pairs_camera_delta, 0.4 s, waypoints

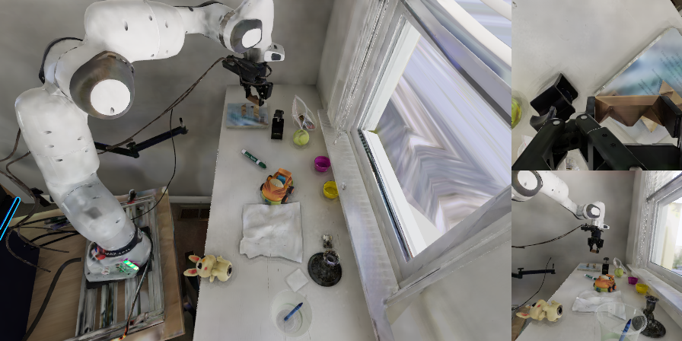R -3 -266 949, -3 61 79, -74 -54 39, 64. Camera 720, 0 -63 -77

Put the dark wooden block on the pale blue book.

position x=-78 y=-35 z=+74 rotation rx=-2.0 ry=+25.4 rz=+28.8 grip=-40
